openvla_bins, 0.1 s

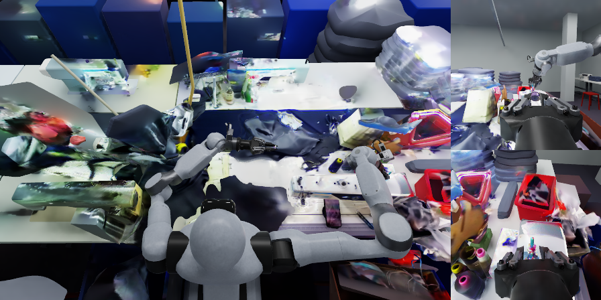R 798 124 1160, 75 33 58, 9 81 -57, 34. L 244 -11 1143, 98 10 -15, -17 81 -57, 19. Camera 1298, 0 -54 -84

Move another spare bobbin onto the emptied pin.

128 129 129 128 127 129 29 128 128 128 128 128 128 28
